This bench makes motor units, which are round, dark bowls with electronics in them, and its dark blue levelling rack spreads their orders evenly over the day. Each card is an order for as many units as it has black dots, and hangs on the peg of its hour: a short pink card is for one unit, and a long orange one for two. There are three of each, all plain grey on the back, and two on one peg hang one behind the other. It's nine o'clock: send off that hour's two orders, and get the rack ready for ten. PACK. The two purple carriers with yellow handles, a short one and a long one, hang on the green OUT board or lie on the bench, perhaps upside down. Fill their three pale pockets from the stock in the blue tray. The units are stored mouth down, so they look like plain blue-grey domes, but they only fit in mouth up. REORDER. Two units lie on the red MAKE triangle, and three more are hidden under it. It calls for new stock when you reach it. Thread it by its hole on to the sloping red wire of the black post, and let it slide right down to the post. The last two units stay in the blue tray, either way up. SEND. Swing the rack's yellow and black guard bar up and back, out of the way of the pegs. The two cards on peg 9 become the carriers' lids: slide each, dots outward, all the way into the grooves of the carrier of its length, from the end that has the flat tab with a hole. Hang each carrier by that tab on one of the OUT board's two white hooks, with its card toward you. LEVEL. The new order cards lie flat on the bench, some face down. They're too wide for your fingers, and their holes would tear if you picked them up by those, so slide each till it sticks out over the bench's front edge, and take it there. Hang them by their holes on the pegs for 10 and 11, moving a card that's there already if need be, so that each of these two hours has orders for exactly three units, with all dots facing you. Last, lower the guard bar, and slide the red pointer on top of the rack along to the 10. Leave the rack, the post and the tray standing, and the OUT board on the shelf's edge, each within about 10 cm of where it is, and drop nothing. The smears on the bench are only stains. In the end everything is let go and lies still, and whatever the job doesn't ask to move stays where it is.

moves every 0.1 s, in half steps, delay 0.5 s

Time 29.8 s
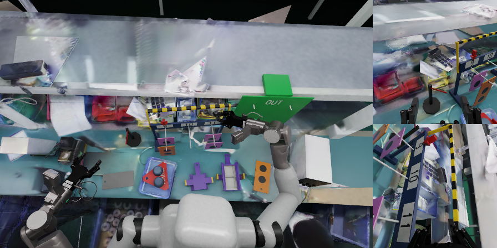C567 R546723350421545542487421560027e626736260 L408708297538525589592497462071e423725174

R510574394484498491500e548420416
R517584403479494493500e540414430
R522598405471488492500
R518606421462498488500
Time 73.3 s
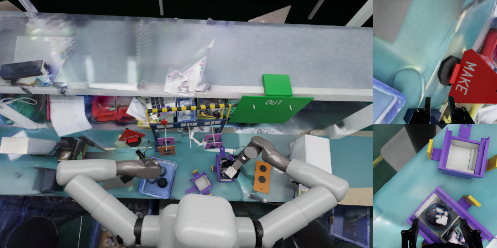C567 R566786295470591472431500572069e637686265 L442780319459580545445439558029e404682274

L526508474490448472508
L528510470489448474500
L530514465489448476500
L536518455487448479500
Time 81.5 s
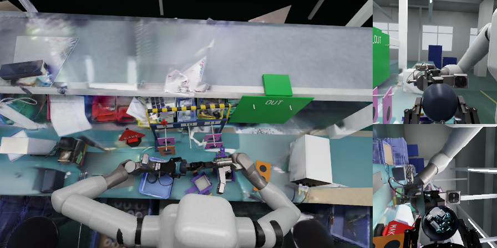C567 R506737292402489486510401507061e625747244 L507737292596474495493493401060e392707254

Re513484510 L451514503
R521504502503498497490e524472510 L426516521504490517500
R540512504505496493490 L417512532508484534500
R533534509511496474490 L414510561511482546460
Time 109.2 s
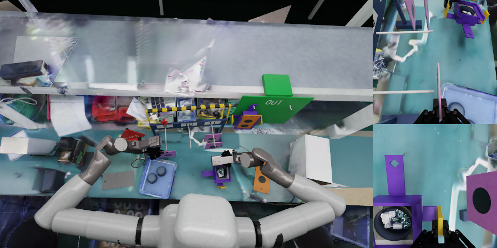C567 R558773313464590523498475597008e644702249 L479752313568572507510501401004e388700240

R604448542514536519492e493466445 L618470524466488468497e536576591
R576460532512526514492e492470466 L615474525465482466497e541586573
R557482515503516508492 L614476522463476463497
R523490507500508504492 L611478520466470466497
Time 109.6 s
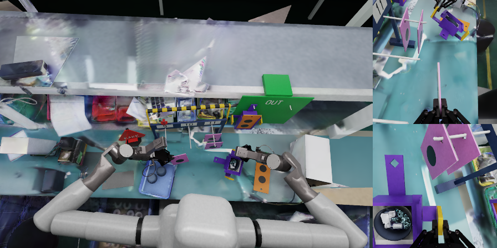C567 R581761322457580542530468590008e648696225 L496745307580559506520483404004e389701241

R511492505 L612476517469468470497
R499494502 L616472514473472476497
R497494501 L618468513475474477497e592594554
R497494501 L609468513480478481497e602588547
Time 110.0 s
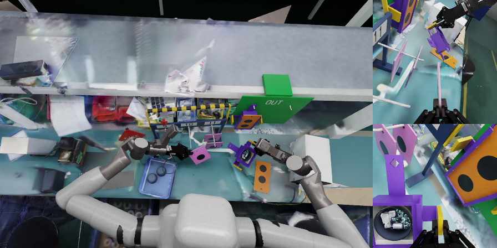C567 R598752329459571558552467578008e647692214 L519738312592540505524455414004e395713257

R499494502 L600470514481482483497
R499496502 L567496511489490491497
L538526503
L514528504
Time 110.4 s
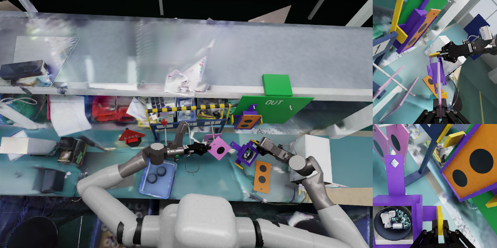C567 R601752330460570558555467577008e647691214 L541733318595524521532434433004e407727268

L506512500e507512494
hold
hold
hold
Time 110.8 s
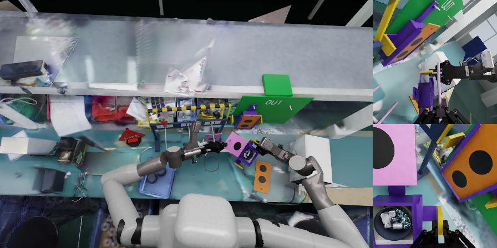C567 R600752330460570559555467577008e647691214 L558730321594518530532425443004e422739275

hold
L499508502
L498514504497502501497
L504518502
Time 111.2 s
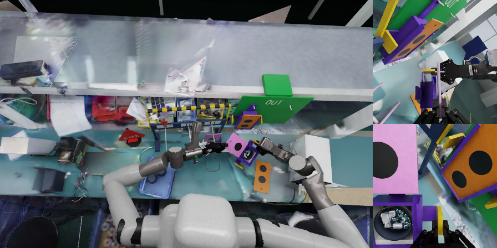C567 R600752330460570559555467577008e647691214 L559732321594518529532424444004e424741274

L508518501
L512518498
L512518496
L515518495
L516518494
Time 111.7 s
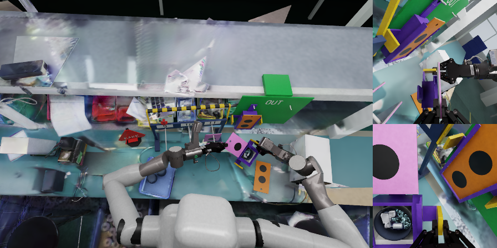C567 R600752330460570559555467577008e647691214 L559734322594519529532424444004e424741274

L522518490
L524518489
L533524483
L538530481e535528493
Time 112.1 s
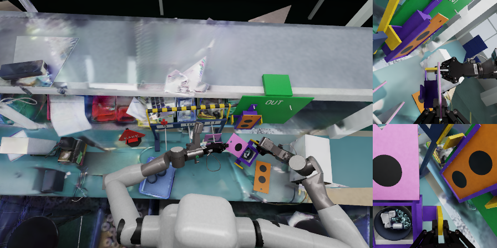C567 R600752330460570559555467577008e647691214 L561737322594519529532424444004e426742274

L543534479e541530491
L545534480
L535526484
L527520487
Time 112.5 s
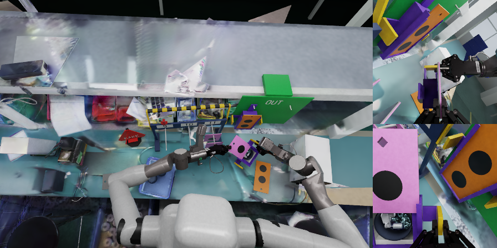C567 R600751330460570559555467577008e647691214 L566740320594519529532424444004e429744274

L519514491
L516512492
L509508495
L503504497
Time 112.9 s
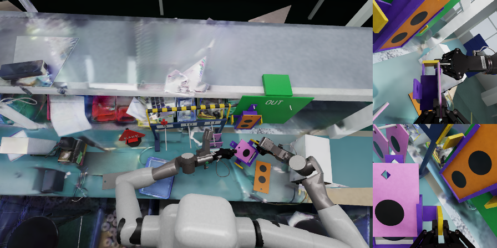C567 R600751330460570559555467577008e647691214 L574745316594519528532424444004e436749274

hold
hold
hold
L501502498500500500517
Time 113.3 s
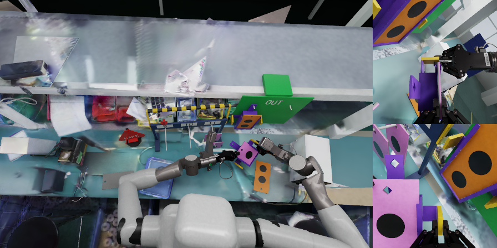C567 R600751330460570559555467577008e647691214 L577748315594519528532424444004e439750273

L501502498500500500517
L475496492500500500513
L451488488
R514490502510504506492 L417472496508506508500
R527480503521510513492 L398456505518512514500
R556474502528524521492 L390454534539514516500e409444490
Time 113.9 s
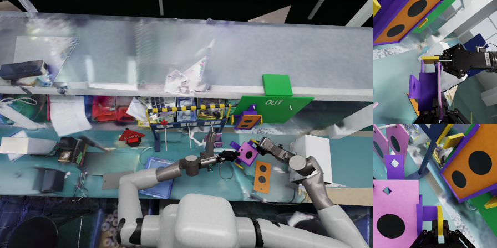C567 R600752330460570559555467577008e647691213 L578749315594519528532424444011e438750273

R571468502535530530492 L391468548552516520500e415442481
R592476504529538534492 L394486557552514520500
R605486507521542537492 L399490560552516520500
R612482512519538543492 L422508552547520526500
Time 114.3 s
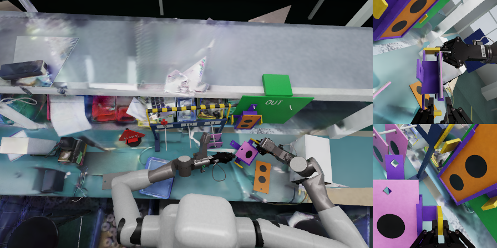C567 R601749331458565563557465574008e646690211 L566746312594522525533426441019e429747271

R618478513519532547492e504494512 L442518541541524530500
R616476523527530544492e513500531 L464526524536528533500
R607482530529530538492 L474532521534528534500e507470529
R590494540529532529492 L485524515526520526500e510480524
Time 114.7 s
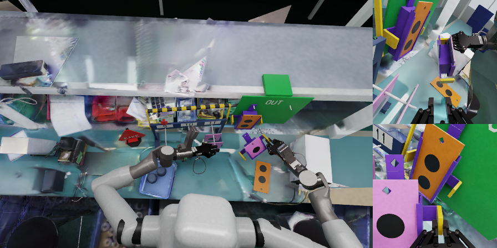C567 R615743332463539584579466551008e643688202 L546741319594526521530456416019e413735269

R578496548529538519492 L492514510516514518500
R548504540519528512492 L497506503509508510500
R527506529512518507492 L498500504
R516502513507510503492
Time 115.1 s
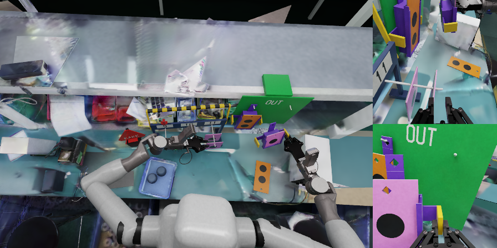C567 R638736337476510596596489526008e644688205 L536746325590541512518489402019e408725271

R503502503 L499496502
L499496502
L499496502
hold
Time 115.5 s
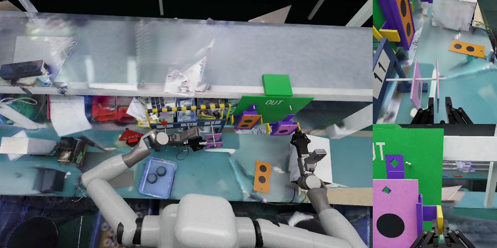C567 R652735344498491600600500502008e647693215 L534749327586550509510500401019e409722275

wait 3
R502500512
R501500524
R498500530
R499498528
R501500524
R500500522
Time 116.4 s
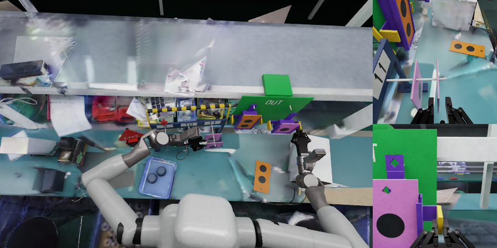C567 R653735346501489599600501499008e647694218 L534749327586550509510500401019e409722275

R499502519
R499502519
R499502519
R500500520
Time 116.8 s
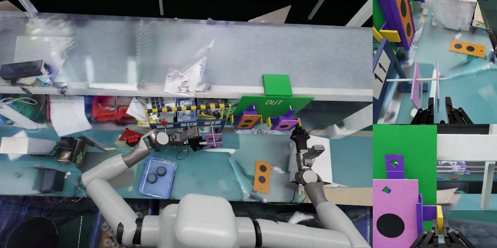C567 R653735351500489599600501500008e648696221 L534749327586550509510500401019e409722275

R499502517
R499506513
R500504506
R501504503
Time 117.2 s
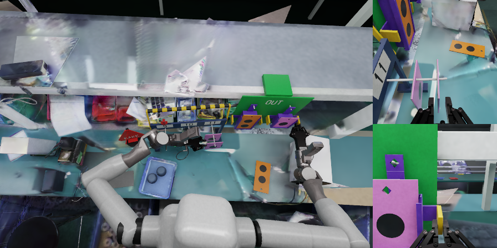C567 R653736354500489599600501500008e648697224 L534749327586550509510500401019e409722275

hold
hold
hold
hold
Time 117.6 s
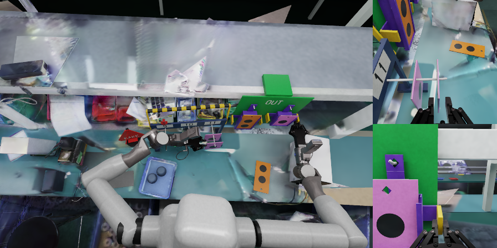C567 R653736357500489599600501500008e648698227 L534749327586550509510500401019e409722275

R498502499500502500514
R500502500500502500509
R496504472500500500507
R497510445
R493532430482494490500
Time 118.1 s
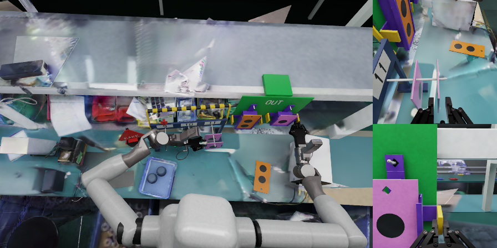C567 R654736357501489599600501499008e648698227 L534749327586550509510500401019e409722275

R484550430468488482500
R483554443458482480500
R477560456452476480500
R479556463452472480505
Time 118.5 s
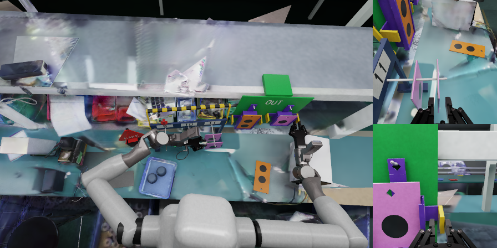C567 R653736354501488599600501499017e648697225 L534749327586550509510500401019e409722275

R479558463454470481505e497474492
R482562464455470479500e501480509
R481574462453468478500
R480578465454470476500
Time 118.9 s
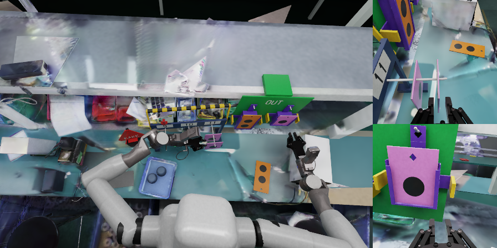C567 R648748342489514598599490513017e647692213 L534749327586550509510500401019e409722275

R480580470455472472500
R477582471455470472500
R477582473455470472500
R479576478458470476500
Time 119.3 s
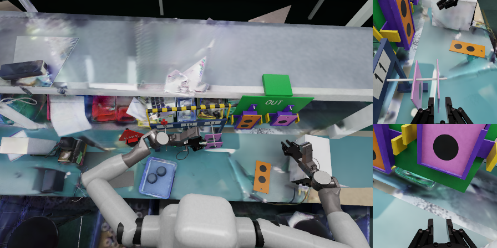C567 R643762333471550582591486540021e646689212 L534749327586550509510500401019e409722275

R478570484460470481500
R486552492470478488500
R489536500482484492500
R499518502492492494500
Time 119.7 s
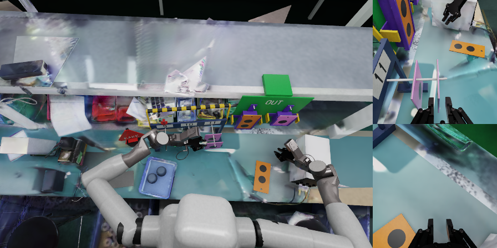C567 R638779325469580552576488564021e647691219 L534749327586550509510500401019e409722275

R500504506
R505498504
R505498504
R503498503
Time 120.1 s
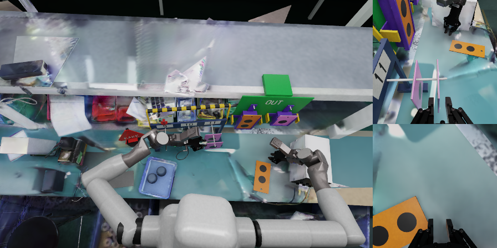C567 R635792321472593523562499579021e648698230 L534749327586550509510500401019e409722275

R505498504
R503500503
hold
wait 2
L514508504
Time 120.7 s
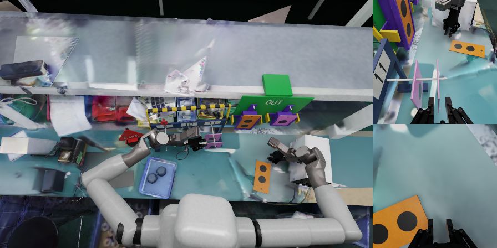C567 R634794321473594520560500580021e648700233 L534749327586550509510500401019e409722275

L528516505
L536520502
L532520501
L529520499
L525518497
L517512496498502499480
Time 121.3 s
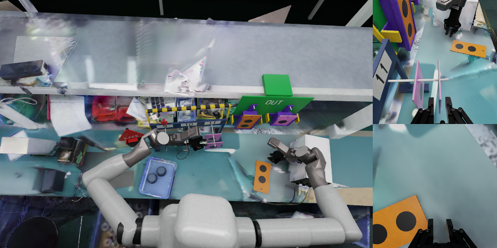C567 R635794321473594521560500580021e648700233 L535749328586550510511501401019e410722276

L508508497498502499480
L503504497500502500490
L502504494
L502504494
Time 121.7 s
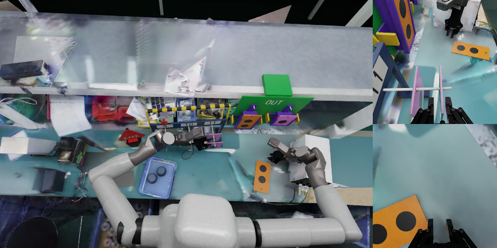C567 R635794321473594521560500580021e648700233 L541752329586550510511501401019e414725278

L502504494
L502504494
L502504494
L502504494
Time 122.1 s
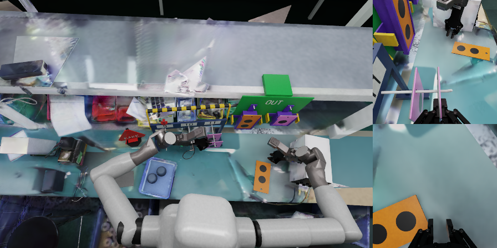C567 R635794321473594521560500580021e648700233 L542753329586550510510501401004e416725279

L502504494
L503500484
L505494474
L505494463
L504494458
L486494451
L469492446501502498497
L425490456503502499497
L392484463504502500497
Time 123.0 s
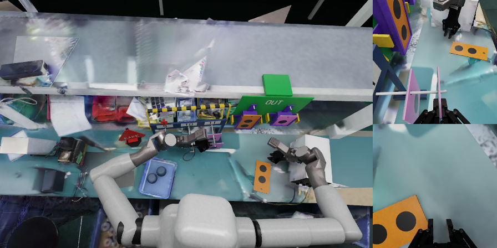C567 R635794321473594521560500580021e648700233 L543752326586550509510502400004e415725278

L377494483e423464398
L384506488501498498497e439466398
L415516506496496498497
L445522518492496503497
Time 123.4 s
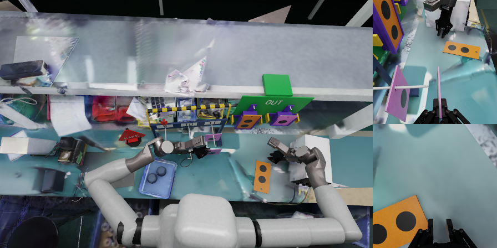C567 R635794321473594521560500580021e648700233 L538751317586550509509502400004e408724272

L477512514495498502497
L493502506
hold
hold
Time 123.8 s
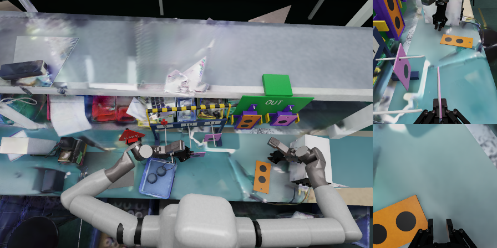C567 R635794321473594521560500580021e648700233 L516749313587549510509504400004e395717255

hold
hold
L500500511
L500502522
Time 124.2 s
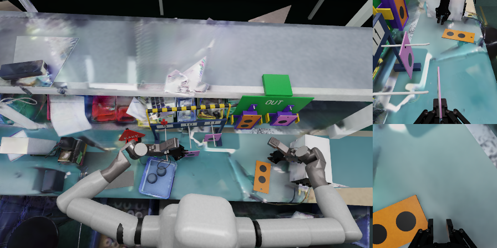C567 R635794321473594521560500580021e648700233 L511752315586550510510502401004e394715253

L499502528497500501497
L501502524
L501502524
L500504522
L498506525
L499506528
L499502539
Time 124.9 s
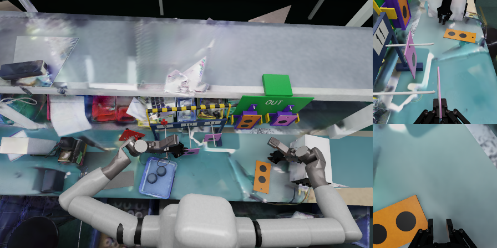C567 R635794321473594521560500580021e648700233 L510752319586551509510501400004e395716255

L498500547
L497500549
L498502545e520520524
L501504535e518520519
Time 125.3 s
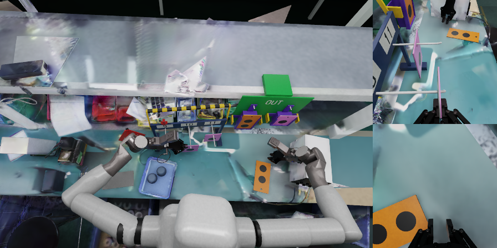C567 R635794321473594521560500580021e648700233 L510752324586551509510500400004e397718258

L501506524
L500506511
L503504503
L503502499
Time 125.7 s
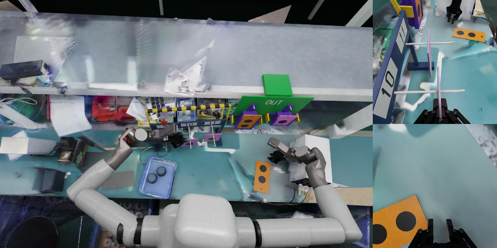C567 R635794321473594521560500580021e648700233 L509752333586551509510501400004e400719263

hold
hold
hold
L502502501500500500514
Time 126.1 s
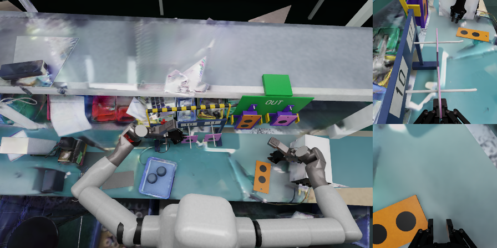C567 R635794321473594521560500580021e648700233 L509753337586551509510500401004e402722265

L500502500500500500513
L477488497500500500510
L454474496
L419462481504496502500
L396458463507494503500
L384474447505490509500
L383488442504488512500
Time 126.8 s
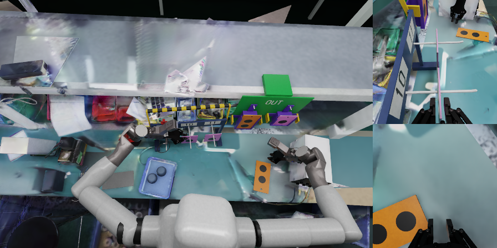C567 R635794321473594521560500580021e648700233 L508753336586551508510500400015e401721264

L384518445501488522506
L385544449498486532506
L393564455493486532500
L398578459492488529500
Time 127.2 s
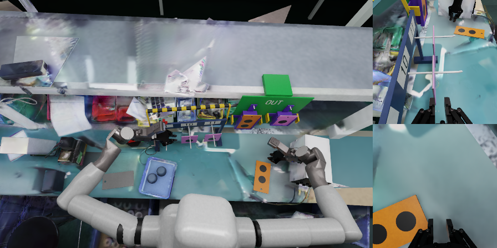C567 R635794321473594521560500580021e648700233 L492746331585551512512503401016e393713252

L398580459492490525500
L398578459493490523500e508434466
L391574461492488518500e511432474
L388574457490490518500
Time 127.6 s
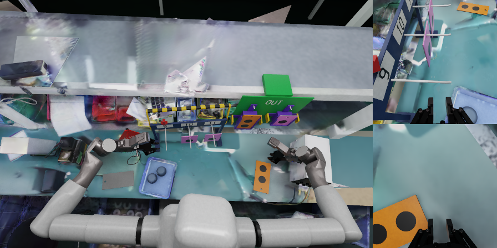C567 R635794321473594521560500580021e648700233 L469750321574564519520506402021e387697233

L383570458491488516500
L384564460491486516500
L382564466490484520500
L382564472486484522500
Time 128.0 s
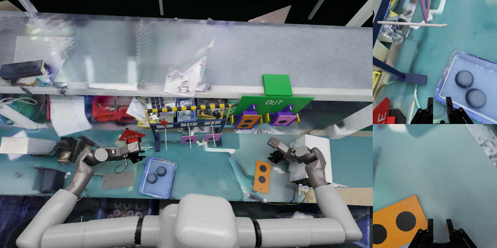C567 R635794321473594521560500580021e648700233 L449765313561576521525507403021e388686224

L394564484482484527500
L405562493481482529500
L443544502486488522500e494518524
L462530503490492518500
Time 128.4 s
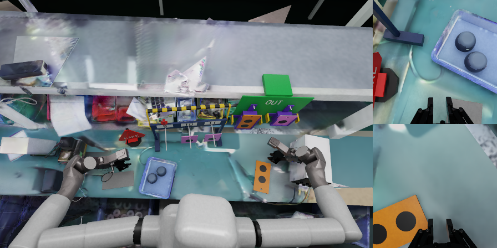C567 R635794321473594521560500580021e648700233 L427778306550584521532505406021e390679222

L483516504494496508500
L495506502
hold
hold
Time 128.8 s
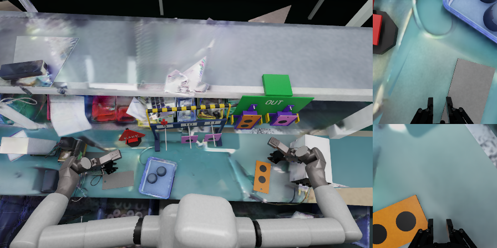C567 R635794321473594521560500580021e648700233 L406790303531594516542501409021e389681224

hold
R495520502
R490540504
R486552498
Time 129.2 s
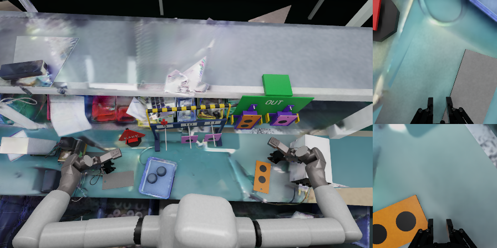C567 R635794321473594521560500580021e648700233 L402793303525596513545500411021e388683227

R486552496
R492542494
R494532493
R497516481
R493506469
